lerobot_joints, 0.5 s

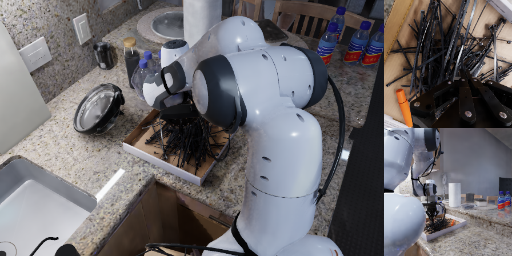R joints 18 20 16 -117 -10 136 22, 497 325 72, 1 -1 -100, -33 94 -1, 3. Camera -244 78 871, 68 19 -71, 26 -96 0
{"j1.pos": 17.7, "j2.pos": 20.2, "j3.pos": 16.4, "j4.pos": -116.8, "j5.pos": -10.1, "j6.pos": 136.1, "j7.pos": 22.2, "grip.pos": 4}

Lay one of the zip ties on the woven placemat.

{"j1.pos": 16.7, "j2.pos": 12.6, "j3.pos": 17.6, "j4.pos": -115.5, "j5.pos": -5.5, "j6.pos": 127.5, "j7.pos": 19.2, "grip.pos": 0}
